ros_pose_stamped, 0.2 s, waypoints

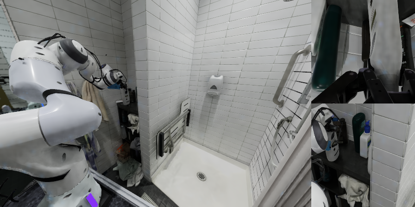R 762 399 324, 72 3 -69, -6 100 -2, 33. Camera -87 -360 544, 86 38 -34, 41 -91 0
pose: {position: {x: 0.7619, y: 0.3994, z: 0.3238}, orientation: {x: -0.032, y: 0.919, z: 0.004, w: 0.393}}
gripper: {position: 0.0334}

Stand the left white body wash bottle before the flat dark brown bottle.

pose: {position: {x: 0.7963, y: 0.4428, z: 0.3219}, orientation: {x: -0.039, y: 0.917, z: 0.019, w: 0.398}}
gripper: {position: 0.0000}
